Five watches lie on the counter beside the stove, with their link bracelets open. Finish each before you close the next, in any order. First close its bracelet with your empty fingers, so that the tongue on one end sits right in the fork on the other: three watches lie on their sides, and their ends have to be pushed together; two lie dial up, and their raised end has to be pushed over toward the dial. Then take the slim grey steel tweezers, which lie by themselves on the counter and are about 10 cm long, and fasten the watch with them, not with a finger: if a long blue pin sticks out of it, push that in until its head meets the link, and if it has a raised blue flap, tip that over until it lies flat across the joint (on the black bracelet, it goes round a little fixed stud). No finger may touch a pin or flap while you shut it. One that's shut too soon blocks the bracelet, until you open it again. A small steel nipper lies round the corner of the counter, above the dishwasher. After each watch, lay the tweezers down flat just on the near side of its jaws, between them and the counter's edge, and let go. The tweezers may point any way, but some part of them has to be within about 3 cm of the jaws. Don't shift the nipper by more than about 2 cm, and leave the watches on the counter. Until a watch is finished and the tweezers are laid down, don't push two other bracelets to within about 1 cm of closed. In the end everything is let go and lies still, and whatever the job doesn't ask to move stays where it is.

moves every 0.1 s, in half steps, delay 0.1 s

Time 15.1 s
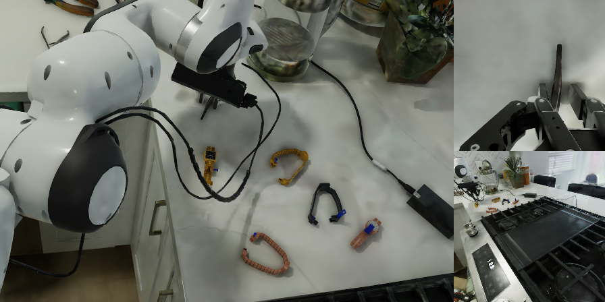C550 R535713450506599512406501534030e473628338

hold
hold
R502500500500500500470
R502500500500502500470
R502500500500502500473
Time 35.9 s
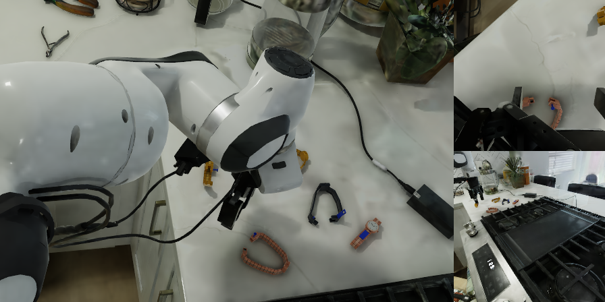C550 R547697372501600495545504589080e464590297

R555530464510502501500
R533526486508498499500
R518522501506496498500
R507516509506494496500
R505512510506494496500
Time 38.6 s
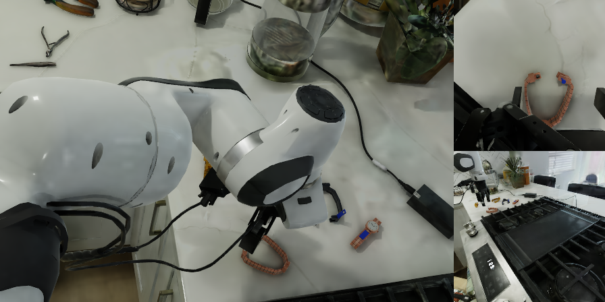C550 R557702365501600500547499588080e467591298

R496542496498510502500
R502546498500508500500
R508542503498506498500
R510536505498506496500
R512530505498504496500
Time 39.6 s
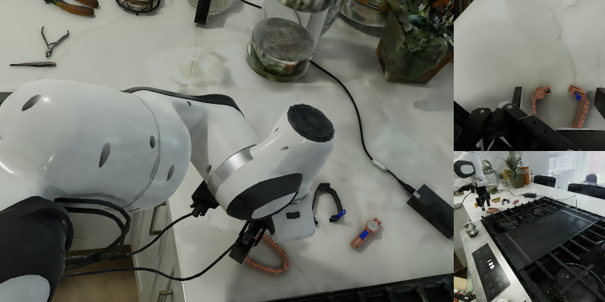C550 R555709364499600501550500587080e468592300

R514524503
R514518503
R514514503
R512512503
R512512503498500498491
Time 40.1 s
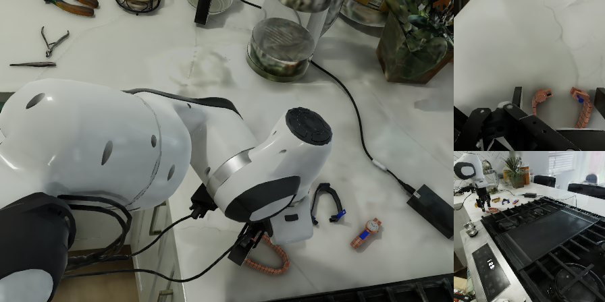C550 R555711364499600501551500586080e468592301

R512512503498500498491
R510506503498500498483
R508500503498500498491
R506494502498500500483
R504490502500500500490
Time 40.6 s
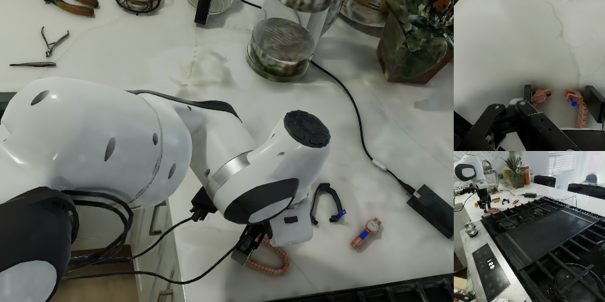C550 R556713364500600500551500586060e468593302

R504490502500500500482
R502490502500500500490
R502492502500500500492
R502492502
R502492500
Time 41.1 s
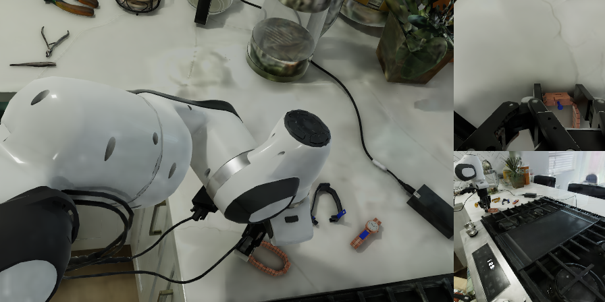C550 R556713364500600500551500586041e468593302

R500492500
R498494498
R498496498
R496498496
R496498496
R496472496498500502519
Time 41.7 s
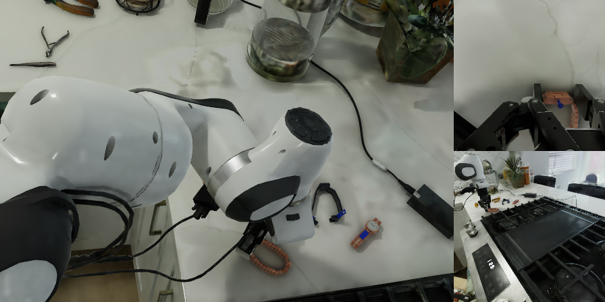C550 R557712364501600501551499586041e468593302

R496444496498500502519
R496426496498500502516
R494416496498500500507
R490436495
R488462495
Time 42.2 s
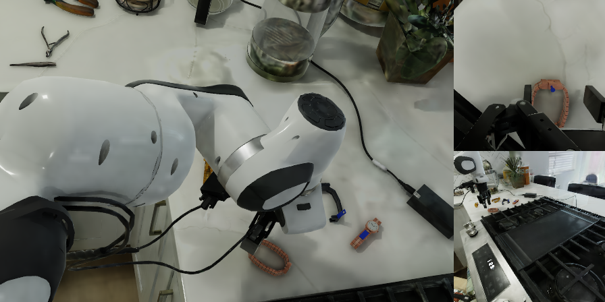C550 R558703365500600501550499587061e468592299

R486484495
R488498495
R488502495
R490502495
R490500495
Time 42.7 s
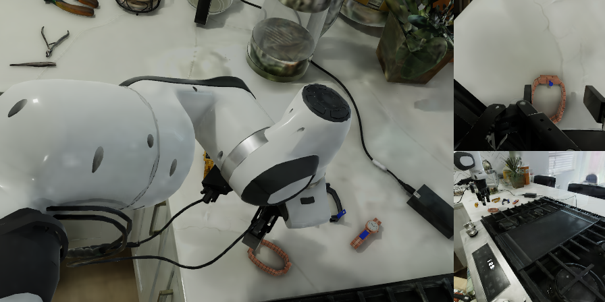C550 R557700364500600501550500587061e467590297

R492500495
R494500496
R496500496
R496498498
hold
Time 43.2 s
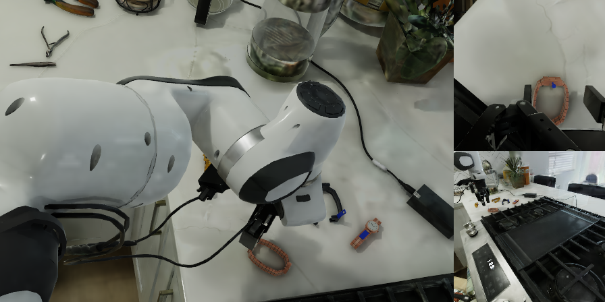C550 R557700364500600499551501586061e467590297

hold
hold
hold
hold
hold
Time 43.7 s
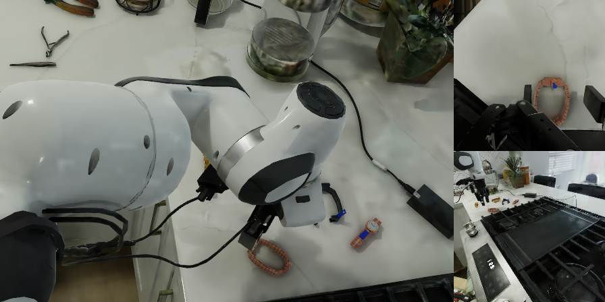C550 R556700364500600500551500586061e467590296

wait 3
R487502513500486500470
R472502526500472500470
R444502548502446500473
R423502565502424500483
R410500574502410500492
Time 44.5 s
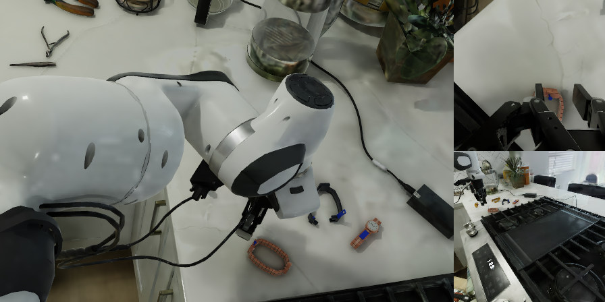C550 R551700368500600499538501593034e466590296

R406500575504404500500
R408500576504402500500
R410500574504402500500
R412500574504402500500
R414502576504402498500
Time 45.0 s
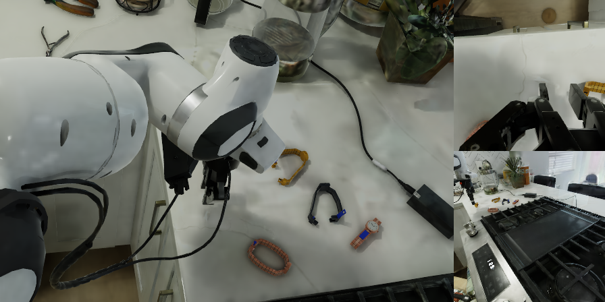C550 R532700383499600499481501598030e463589296

R414502578504402498500
R416502580502402498500
R420500582502402498500
R422502585502402498500
R424504587502402498500
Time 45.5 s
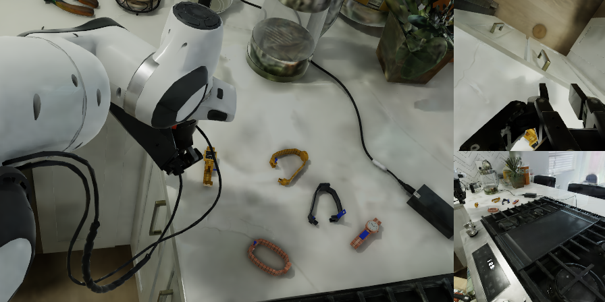C550 R512699396499600500428500570030e459589298

R425510589500402498500
R425514593498402498500
R425516595498402498500
R423518595496400500500
R421518593496400500500
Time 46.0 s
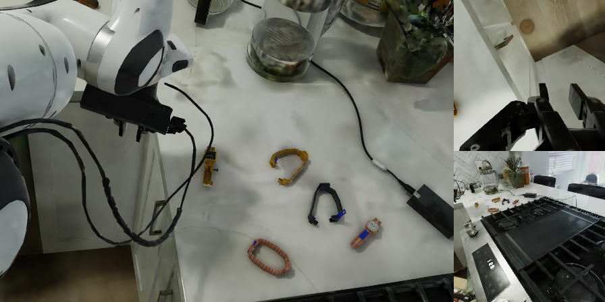C550 R494698410500600502401500517030e456591303

R421516593496402500500
R419516594496402500500
R419516594496402500500
R419518596494402500500
R419520596494402500500
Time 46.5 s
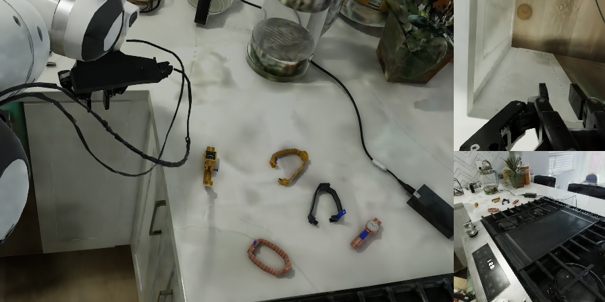C550 R476698425501600502410501457030e453595311

R419522598496402500500
R419524598496400502500
R419526598496400502500
R419528600496402502500
R418530602496402502500
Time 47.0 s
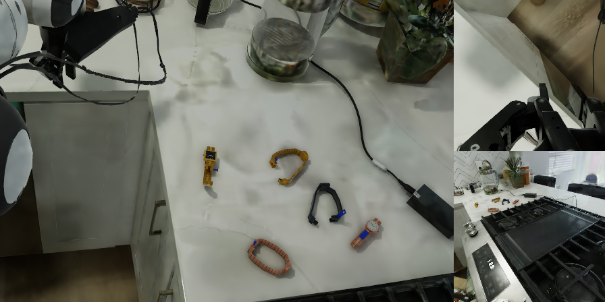C550 R458698439501600501450502413030e451603321

R418534602496404502500
R418536602496404502500
R431536591496418502500
R444536580496432504500
R470532560496456504500
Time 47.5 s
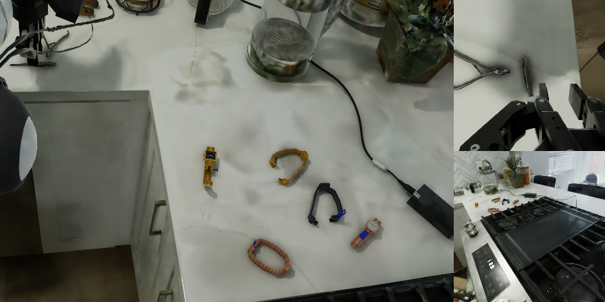C550 R442700452502600501504501400030e448614333

R489528543498474504500
R502524530498484504500
R505522520498490504500
R503520514498492504500
R503520510498492504500
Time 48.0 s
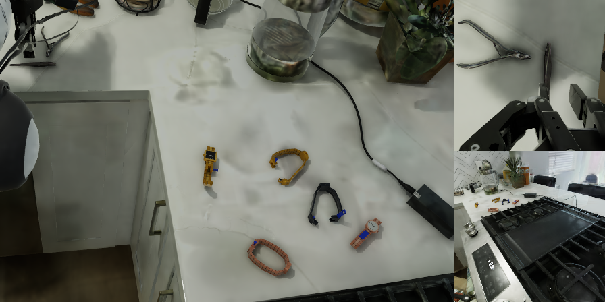C550 R439701457502600501517500401030e447621338

R503520510498494504500
R501514510
R499504508
R498498504
R496494500
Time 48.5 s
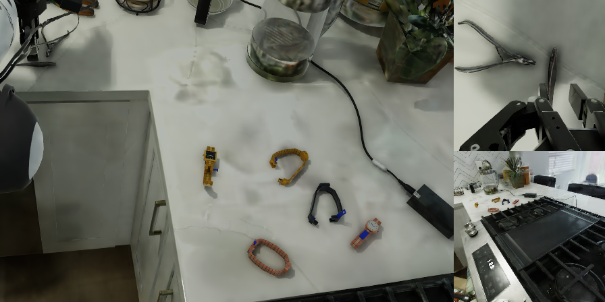C550 R440705459501600500520499402030e447625340

R494494498
R494496496
R496498496
R498500496
R498500496
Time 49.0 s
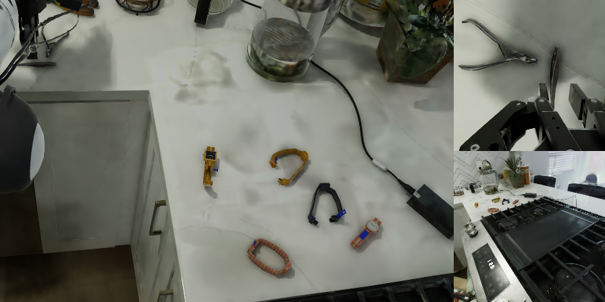C550 R439704459501600500520500402030e448625340

R498500496
R500500496
R500500496
R502500496
R502500496
R506514496
R512528497
R514536499
R514538503
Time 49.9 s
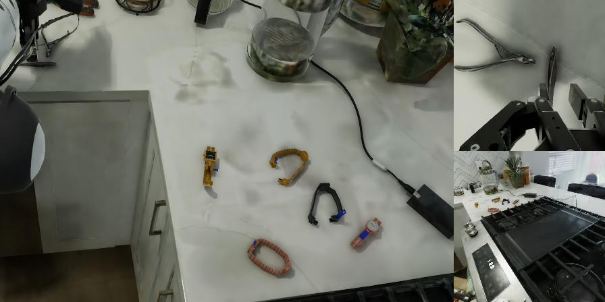C550 R439706458500600498520498402030e448625340

R509532509
R503528514
R501524516506498500500
R499522518506498500500
R501522518506498500500
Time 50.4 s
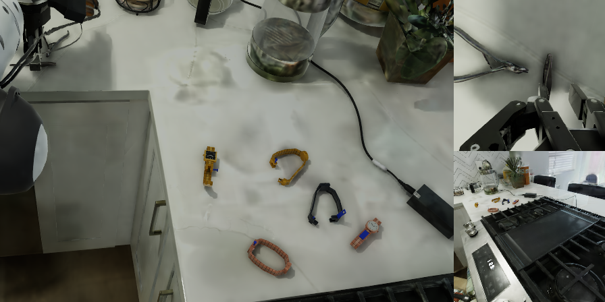C550 R441709457500600497519497402030e448625340

R501524518508498501500
R501520518508498501500
R501516518506500500500
R499510516506500500500
R499508518506498500500
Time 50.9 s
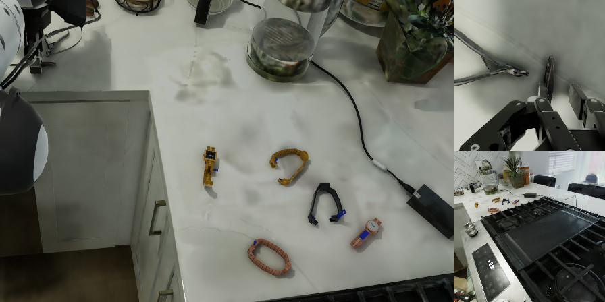C550 R441712457500600497519497402030e449626340

R499508518506498500500
R499508518506498500500
R499508514
R499508510
R500504506
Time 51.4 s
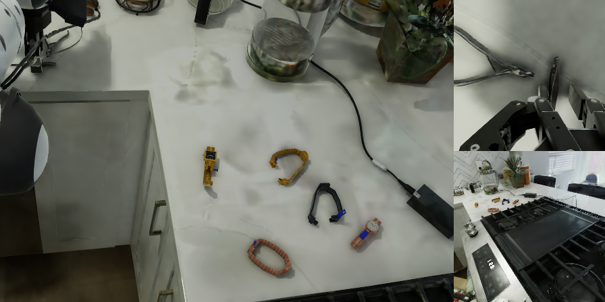C550 R441712458500600499520499402030e449626341

hold
hold
hold
hold
R500498500500500500470
R500498500500500500470
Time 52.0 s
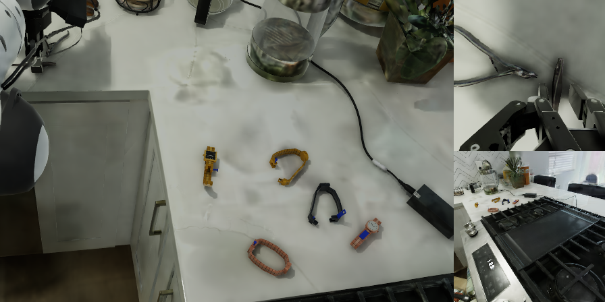C550 R441713459500600500520500402029e449626341

R500498500500500500473
R500500500500500500482
R500500500500500500491
R500500500500500500491
R500500500500500500491
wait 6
R500476500
R500452500
R515414489500508500491
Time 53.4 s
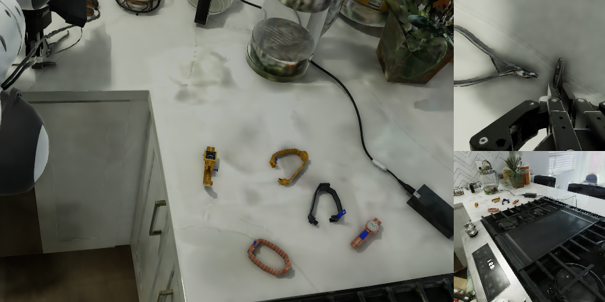C550 R441712459500600500520500402009e449626340

R528384472498514500491
R567396437496540502491
R599420407494564504491
R627456377494582506491
R638482360493590508491
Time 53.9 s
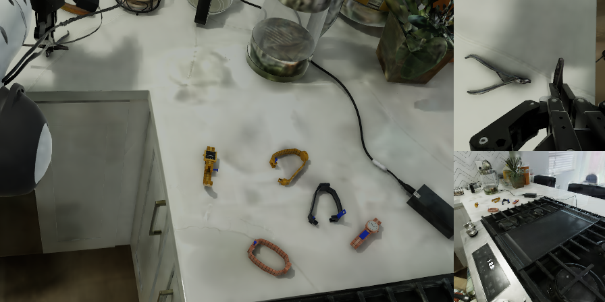C550 R451697457499600503502503400009e451618335

R639494354495594508491
R631498349498596506491
R625496349500596506491
R619496350502594506491
R617494354504594504491
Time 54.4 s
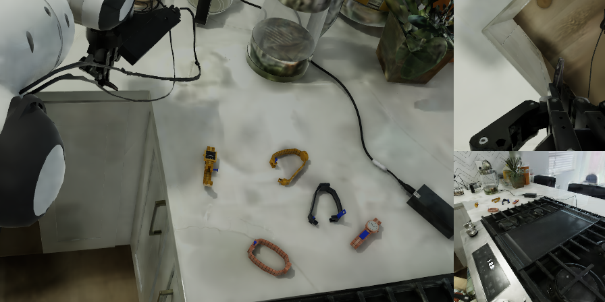C550 R480696437496600503448500415009e459603321

R617494356504594504491
R616492360504594504491
R614492364506594504491
R614492370506594502491
R614494372508594503491
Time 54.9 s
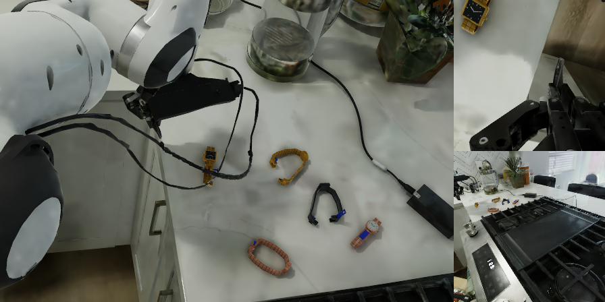C550 R508696415497600508410500457009e462594306

R613494376508594503491
R613494378508594503491
R613498380508594501491
R613500384506592500491
R613508386506590500491
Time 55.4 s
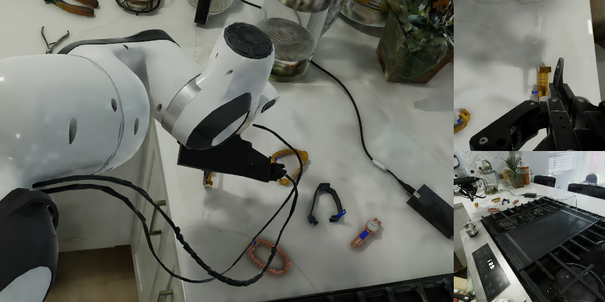C550 R536696393502599513401500515009e465590296

R612514390506590498491
R601520401504580496491
R588524414502572496491
R565522434500556498491
R549522453500544498491
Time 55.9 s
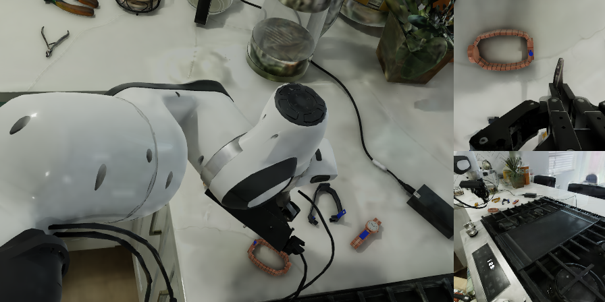C550 R558699373509599514421499562009e468589292

R528516474498528498491
R513512489498518498491
R500508498496510498491
R496506502496506498491
R496504502
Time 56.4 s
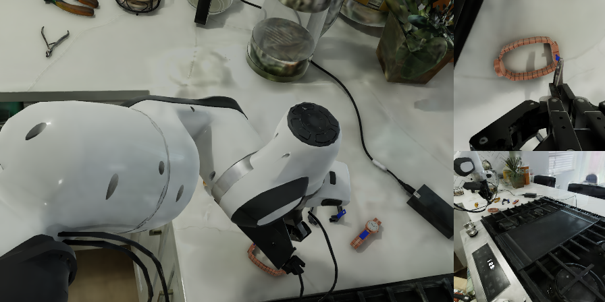C550 R564701369512598513431498572009e470590292

R496504502
R496504500
R498504500
hold
hold
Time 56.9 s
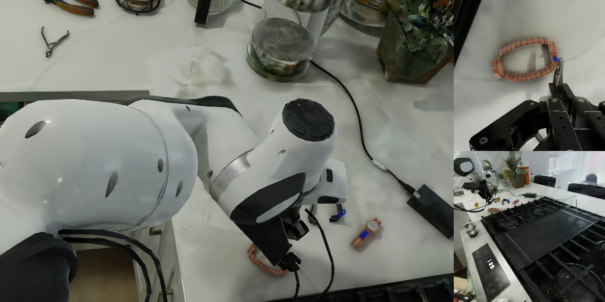C550 R563701369513599512432500573009e470590293

hold
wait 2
R500510498
R502522498
R500526498
R500526500
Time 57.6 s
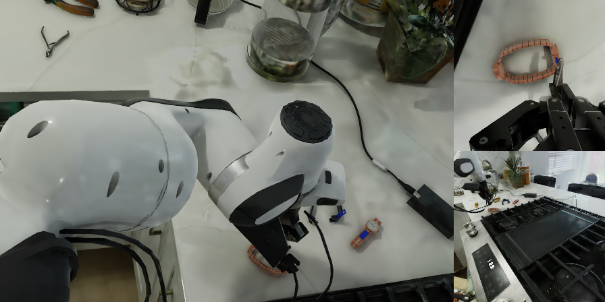C550 R563703369513598511432501574009e470590293

R500524502
R500520504
R500516504
R500516506
R500512506
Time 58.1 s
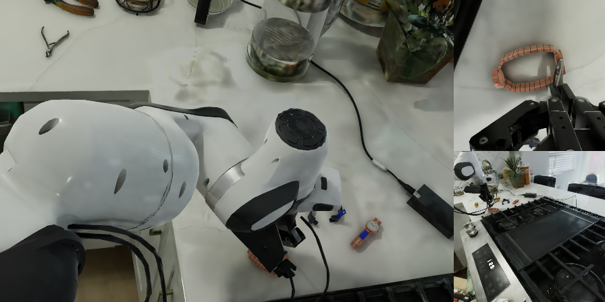C550 R563707368514599510432502574009e471591295

R500508506
R498506506
R498504504
R498504504
R498504504
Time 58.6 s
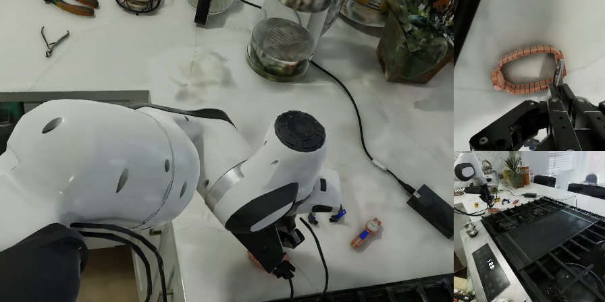C550 R564708368514598511433501574009e471591295

R498504504
R498504504
R498504502
R498504502
R500504500
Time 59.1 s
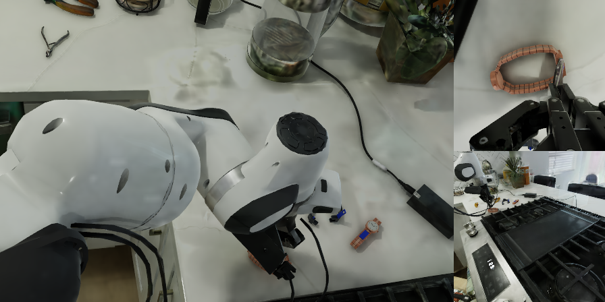C550 R563708369513598512432500574009e471591295

R500504500
R500504500
R500504500
R500504500
R500486500
R500468500
R496432504
R492398505
R450392530498506502491
R408396554496514504491
